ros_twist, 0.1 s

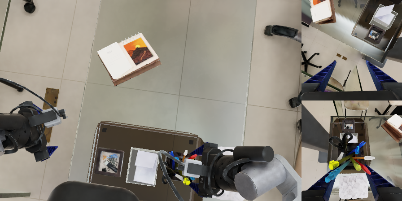R 221 -216 150, 0 56 -83, 100 0 1, 78. L 271 193 145, 19 -35 -92, -88 -47 0, 99. Camera 163 -99 1359, 19 2 -98, 14 -99 1

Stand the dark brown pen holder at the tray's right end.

right_twist: {linear: {x: 0.002, y: 0.005, z: -0.123}, angular: {x: 0.03, y: -0.03, z: -0.01}}
right_gripper: {position: 0.060}
left_twist: {linear: {x: 0.000, y: 0.000, z: 0.000}, angular: {x: 0.00, y: 0.00, z: 0.00}}
left_gripper: {position: 0.098}
